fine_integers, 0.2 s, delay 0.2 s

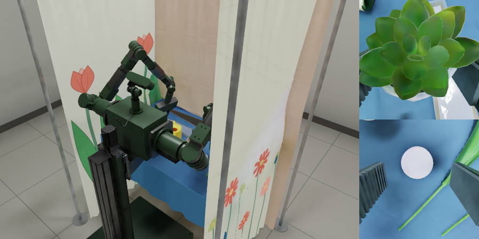R 349 -185 71, 1 0 -100, 82 -58 1, 63. L 448 250 78, 10 39 -92, 97 -23 1, 63. Camera -865 -1010 1289, 63 53 -56, 64 -76 0
34852,-18467,7061,27868,14432,177,6300,44784,25019,7814,-22355,-17800,-4747,6309

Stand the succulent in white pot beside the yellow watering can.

34852,-18467,7060,27869,14427,179,6234,36020,23695,6790,-19541,-19454,-4829,4580
